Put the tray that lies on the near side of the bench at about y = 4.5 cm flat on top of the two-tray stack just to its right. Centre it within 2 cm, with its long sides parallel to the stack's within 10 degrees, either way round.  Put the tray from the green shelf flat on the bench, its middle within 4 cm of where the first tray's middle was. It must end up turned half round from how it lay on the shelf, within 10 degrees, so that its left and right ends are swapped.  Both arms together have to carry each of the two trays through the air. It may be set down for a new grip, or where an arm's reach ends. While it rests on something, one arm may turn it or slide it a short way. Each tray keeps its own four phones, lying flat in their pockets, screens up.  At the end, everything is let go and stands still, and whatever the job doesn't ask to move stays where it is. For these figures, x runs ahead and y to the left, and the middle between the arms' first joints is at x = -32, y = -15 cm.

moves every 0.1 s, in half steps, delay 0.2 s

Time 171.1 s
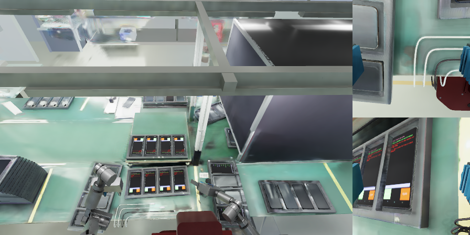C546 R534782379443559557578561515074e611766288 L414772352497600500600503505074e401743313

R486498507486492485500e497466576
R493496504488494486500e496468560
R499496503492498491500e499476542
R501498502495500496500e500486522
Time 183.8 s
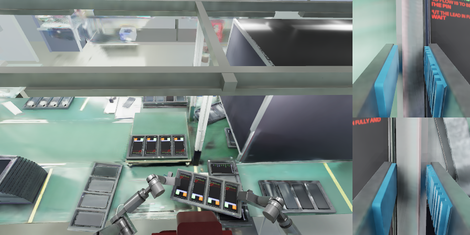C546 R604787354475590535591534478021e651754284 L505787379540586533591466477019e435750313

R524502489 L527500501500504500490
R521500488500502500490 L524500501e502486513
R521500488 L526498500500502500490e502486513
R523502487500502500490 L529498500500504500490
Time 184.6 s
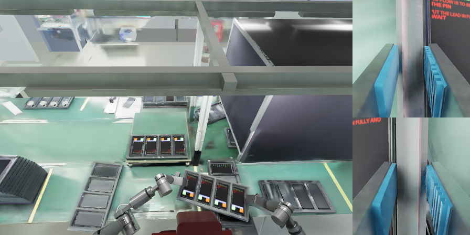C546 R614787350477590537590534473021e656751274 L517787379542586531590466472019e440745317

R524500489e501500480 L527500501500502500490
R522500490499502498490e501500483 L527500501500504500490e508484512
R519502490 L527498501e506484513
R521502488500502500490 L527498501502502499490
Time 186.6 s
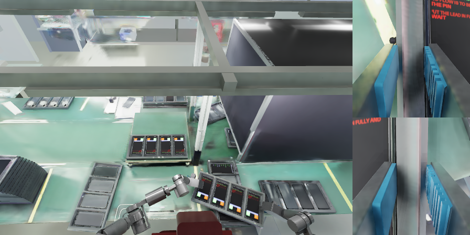C546 R635791343480590539588534467021e660747255 L540791379544585528588466466019e455735320

R502488496 L496486498
R501478494 L495476496
R499478496 L493478497
R499478496500498500540 L495478496500500500540
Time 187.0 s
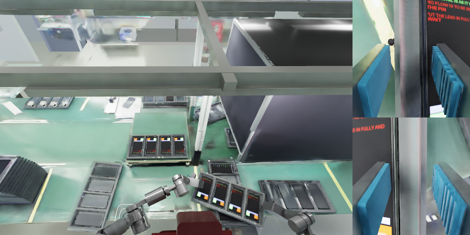C546 R635788342481590539588534466031e661746256 L540788379545585529587466466030e454735320

R501474497500498500540 L496476498500500500540
R501476497500498500521 L496478498500500500521
R501476497 L497476499
R499474498 L500474500
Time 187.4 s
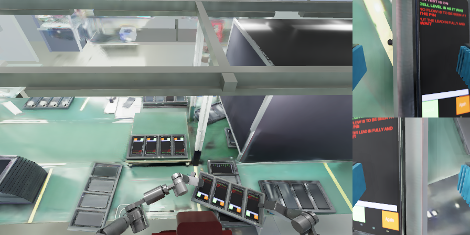C546 R636783342480590539588534466073e663744257 L539783378545585529587465466073e453734321

R499476498 L500476500
R499476498 L499476498
R499474498 L500474500
R498478501 L500476500
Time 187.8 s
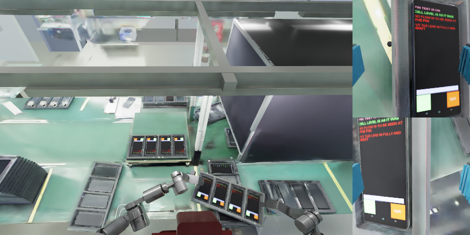C546 R636778341480590539588534466074e666742259 L538777378545585529587466466074e453732323

R498490501 L500488500
hold
hold
hold
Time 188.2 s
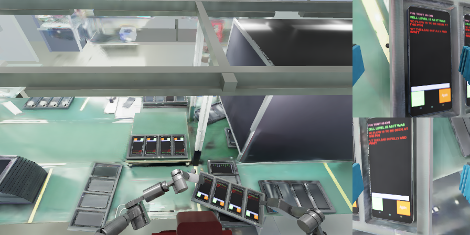C546 R636774342480590540588534466074e667741261 L539774378545585529587465466074e453731323

L496502501e500498500
L488504508502504503500e495498503
L477506515504508507500e487496506
L464504521508512509500e478496510
L451508527509514511500e467498512
L441510534510516512500e461496514
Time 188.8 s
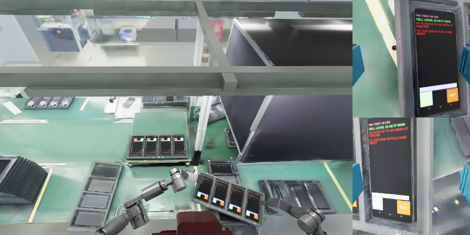C546 R636774342480590539588534466074e667741261 L534775381543585529587470460074e450730325

L433508540514520515500e455494515
L422506542515522516500e448492515
L414502544515524516500e445490515
L409498548517526518500e442486514
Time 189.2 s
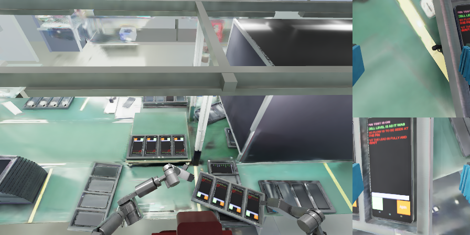C546 R636774342480590539588534466074e667740261 L521777388539587531583483446074e443729327

L402494548518526520500e439482514
L397488547516526521500e436480511
L394484546516528521500e434476510
L393478544516528521500e431474505
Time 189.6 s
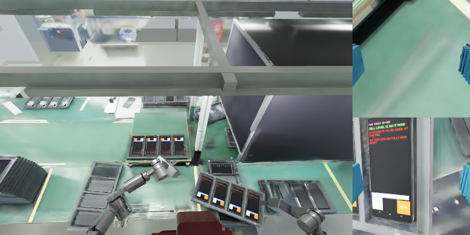C546 R636774342480590539588534466074e667740261 L498776399532588536569504427074e428726330

L392474540516528521500e432472502
L393468537518528520500e432472499
L395466533516526521500e435470495
L399464528515524519500e441468494
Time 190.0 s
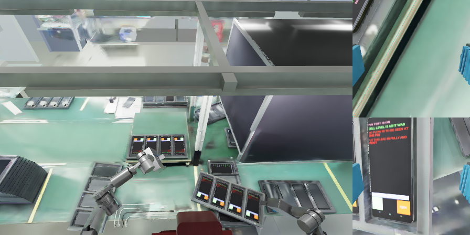C546 R636774342480590539588534466074e667740261 L478771407528588540551522417074e415721331

L403462523515524519500e441470491
L409462519512524518500e447470489
L417462516511520517500e453470488
L427464512511518517500e458474487
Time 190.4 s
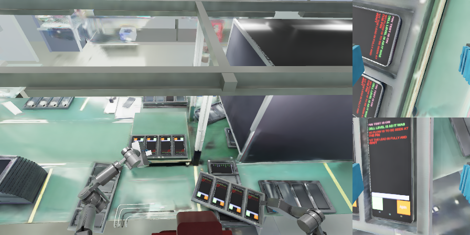C546 R636774342480590539588534466074e667740261 L454762413523586545526539412074e401714329

L436468509510516515500e462476486
L446472505508514512500e467480486
L457478504505510508500e473484489
L469484504504506507500e483488492
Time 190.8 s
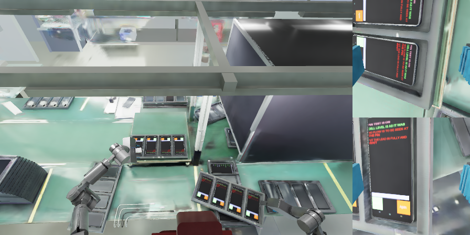C546 R636774342480590539588534466074e667740261 L440755415519585549509548413074e393708327

L482490502502504503500e489494495
L493496500e496498498
L499500498
hold
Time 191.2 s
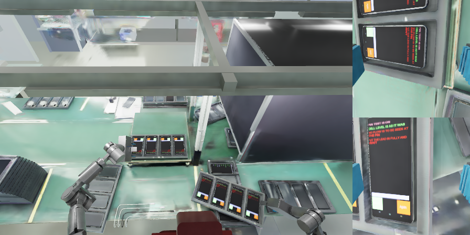C546 R636774342480590539588534466074e667741261 L436752416518585550505550414074e390706326

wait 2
R493502500500498500500e499502506
R473506503498490501500e494510516
R445512507498480504500e488518532
R417516512499472506500e479526545
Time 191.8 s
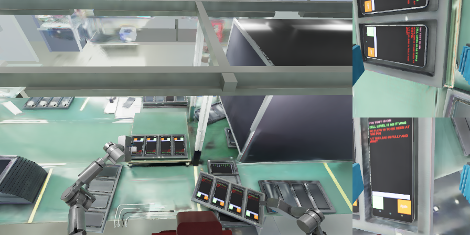C546 R634775342479590539589534468074e667741262 L436752416518585550505550414074e390706326

R396516513499462506500e471530562
R381514512501454504500e466530575
R368508510502446503500e459526587
R362500505504440499500e453518600
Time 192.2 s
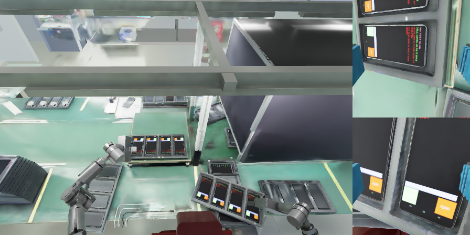C546 R612779344466589529593537495074e660747277 L436752416518585550505550414074e390706326

R365494503507436496500e447506609
R374490497511432491500e443494614
R389488494513432484500e441480613
R407486494515434478500e438466610
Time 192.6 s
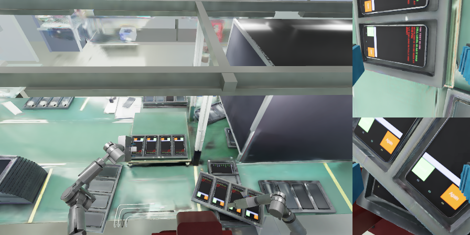C546 R583779344459590514585533541074e650748298 L436752416518585550505550414074e390706326

R429486494515438476500e440456602
R445490496516442473500e443450588
R462490501516450473500e447446576
R477488505514458474500e454448561
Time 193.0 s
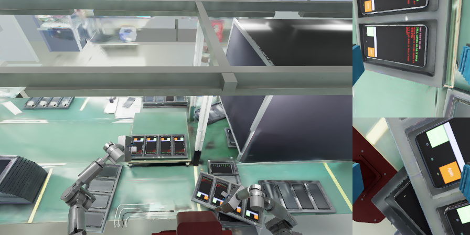C546 R566776343471595507560512579074e638740319 L436752416518585550505550414074e390706326

R489494505513466477500e461454547
R494494506511476483500e472466530
R498496504505488489500e483480518
Re493492507
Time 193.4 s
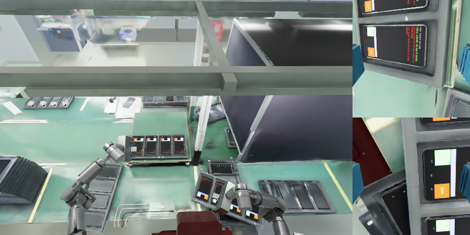C546 R563775344485598510538496593074e629732330 L436752416518585550505550414074e390706326

hold
hold
hold
hold
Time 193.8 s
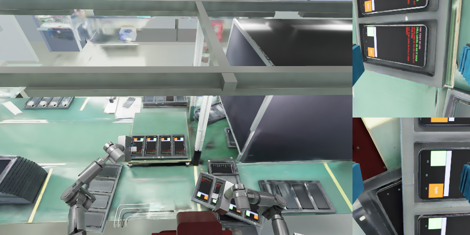C546 R563775344487599511536495593074e628730331 L436752416518585550505550414074e390706326

R500504500500500500464 L496512501498500504464
R500508500500500500464 L491524501494498506464
R501508497500500500486 L492522498493498504487
R502506499e487526487 L492522498493498504500e523526506
R500510500e486530485 L491524501494498506500e527530508
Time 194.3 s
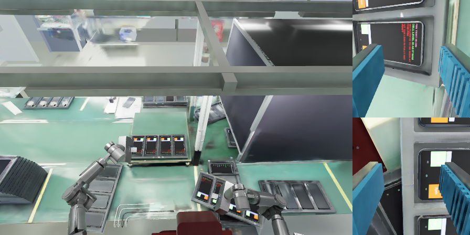C546 R563775344487599511536494593041e628730331 L435755416516586548505548412041e391707326

R499510498 L493524500493498504500
R501510497 L493524500493498504500
R499512498 L493526500493498507500
R500510500 L494522499493498507500
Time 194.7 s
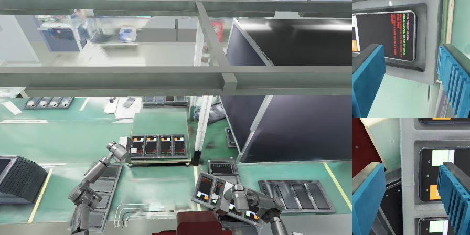C546 R563777344487599511536494593039e627734329 L433761416512589543504543410040e396710328

R500512500 L496522501493498504500
R500516500 L494526502492498505500e530512509
R499514498 L494522502493498507500e533512510
R500516500 L499522503494496506500
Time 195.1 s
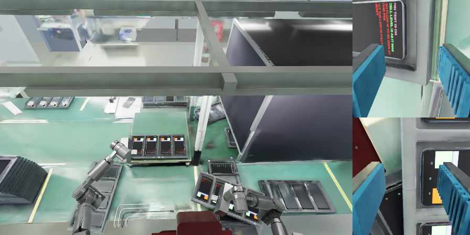C546 R563780344487599511536494593039e627735328 L431765416507592539504539408040e399710330

R500518500 L497526502493496507500
R500516500 L497522502492498505500
R498520501 L499522503495500503500
R498524501 L499526503497500502500
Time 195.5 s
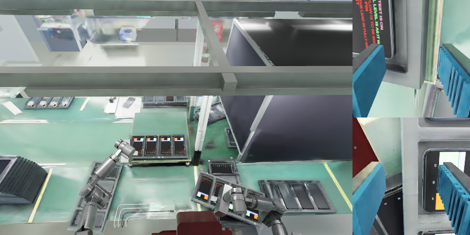C546 R563783344487599511536494593039e628737326 L430771416501594533504533406040e406711332

R500522500 L499524503
R498520501 L499520503
R498520501e509492503 L499520503e514516500
R500512500500498500490e512486507 L501512502500500500490e514516500
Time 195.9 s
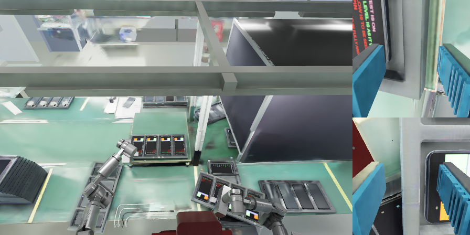C546 R563788344487599511536494593039e629739325 L430776417500595532504532405040e409711333

R501506502500500500490 L503508501500500500490
R498504501500500500467 L500504500500500500467
R500502500500500500469 L500500500500500500469
R500500500500500500485 L500500500500500500484
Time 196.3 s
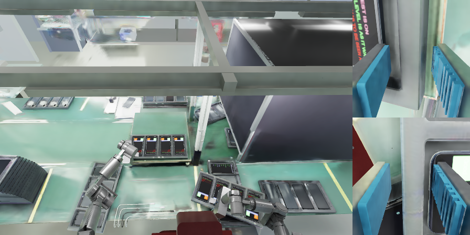C546 R562791344487599511535494593016e631738325 L430778417500595531504531405017e411713333

R499500498500500500485 L500500500500500500484
R499500498500500500485 L500500500500500500484
R500494500
R500486500
R497492507500506500490 L505500489500494500490
R492498513500512500490 L507498478500488500490
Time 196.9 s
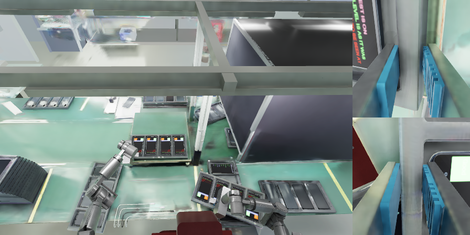C546 R563791343487599510535495594016e630738325 L430778417500595531504531405017e411714332

R490498514500512500490 L505500475498486501490
R493498514500514500490 L508502476500486500490
R494500516500516500490 L510502475500486500490
R493500514500514500490 L508504476500486500490
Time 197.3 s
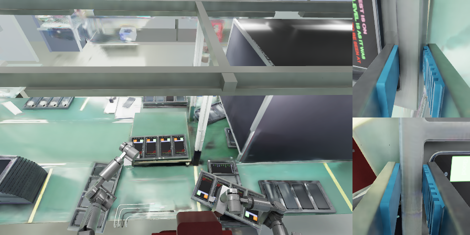C546 R561790346489599511542495590016e628737326 L432778412496595531510531405018e409717331

R491498515500514500490 L509502477500484500490
R492498517500514500490 L511500476499484498490
R494500516500514500490 L511500476499484498490
R494500516500514500490 L511502476500484500490e507520493
